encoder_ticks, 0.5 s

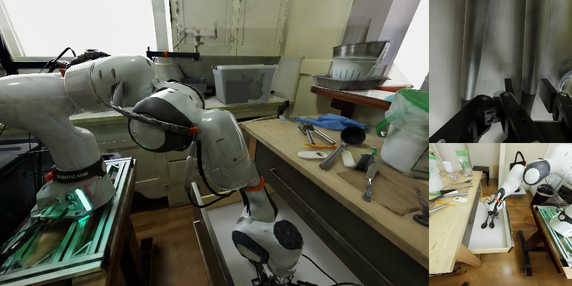R joints -29 78 2 -82 17 162 -135, 556 -288 -399, 9 9 -99, -100 2 -9, 37. Camera 278 -541 317, 24 86 -44, 97 -25 2
1714,2937,2069,1114,2246,3886,513,37

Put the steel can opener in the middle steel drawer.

1718,2834,2069,1002,2249,3892,517,36
